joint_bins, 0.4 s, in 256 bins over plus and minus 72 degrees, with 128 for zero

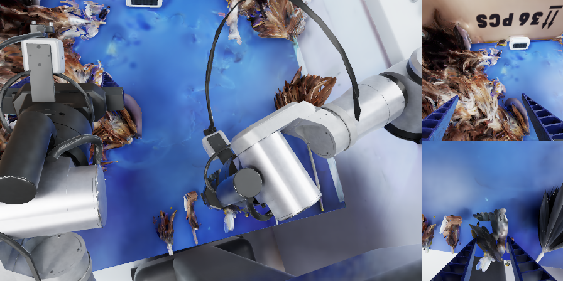R joints -72 -30 80 -121 -64 88 5, 185 -26 53, 1 0 -100, 20 -98 0, 50. L joints -8 9 7 -138 15 84 92, 437 215 185, 80 -14 -59, -16 -99 1, 103. Camera 182 160 711, 17 -27 -95, -26 -94 22

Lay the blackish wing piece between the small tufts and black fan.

131 130 132 129 133 126 128 20 128 128 128 128 128 128 128 255
